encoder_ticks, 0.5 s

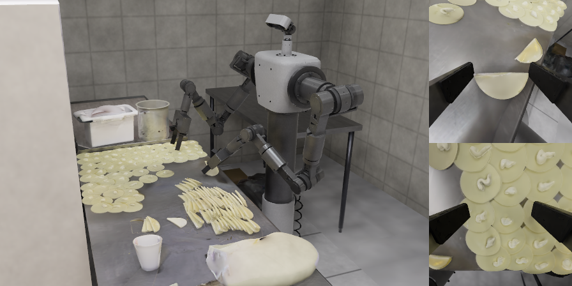R joints 121 -71 -81 -115 22 130 2, 406 -425 62, 29 1 -96, -1 -100 -1, 94. L joints -82 -110 164 -108 16 78 -11, 307 -142 33, 30 -65 -70, -84 -53 13, 84. Camera 942 1679 862, -32 -88 -34, -94 34 0
3424,1240,1121,743,2298,3531,2071,94,1115,799,3912,820,2227,2934,1927,84

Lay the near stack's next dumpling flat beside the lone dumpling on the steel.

3424,1240,1121,743,2298,3531,2071,94,1135,795,3895,834,2234,2912,1953,94
